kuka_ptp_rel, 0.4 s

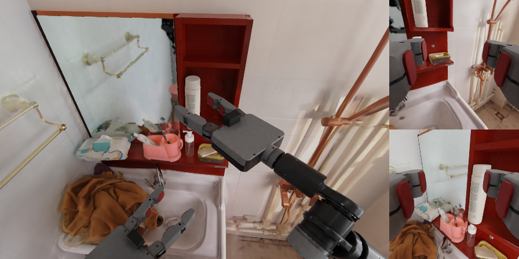R joints -79 93 -157 121 -38 -51 -143, 573 -9 427, 80 60 0, 60 -80 -2, 106. L joints -39 -96 133 -109 33 -16 5, 387 53 179, 79 -61 0, -61 -79 -4, 106. Torso joints 382. Base. Camera 75 -1 730, 78 -1 -63, -1 -100 0

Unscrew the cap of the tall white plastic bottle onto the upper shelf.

SET_base({forward 17.8, left -7.6, turn_left 0.32})
